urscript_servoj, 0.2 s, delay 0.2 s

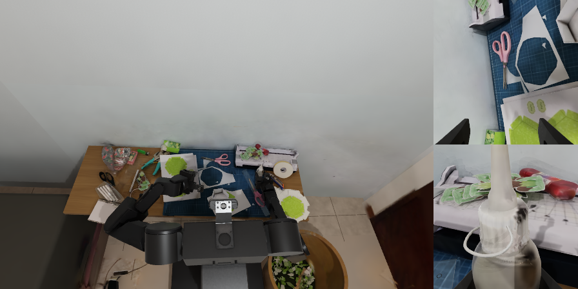R joints -4 22 15 -74 -23 2 -8, 494 -266 52, 98 17 -14, 17 -99 0, 41. L joints 29 -40 -30 128 20 -56 -57, 357 113 271, 58 -50 -64, -66 17 -73, 52. Camera -197 48 1354, 57 -4 -82, -4 -100 2
servoj([-0.0728, 0.3900, 0.2633, -1.2999, -0.4089, 0.0303, -0.1346]) # right
rq_move(150) # right
servoj([0.5048, -0.7055, -0.5151, 2.2262, 0.3534, -0.9775, -0.9996]) # left
rq_move(123) # left

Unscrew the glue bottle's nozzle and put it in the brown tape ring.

servoj([-0.0605, 0.4076, 0.2495, -1.3557, -0.4199, 0.0268, -0.0916]) # right
rq_move(255) # right
servoj([0.5528, -0.6897, -0.5557, 2.2170, 0.3624, -1.0258, -1.0155]) # left
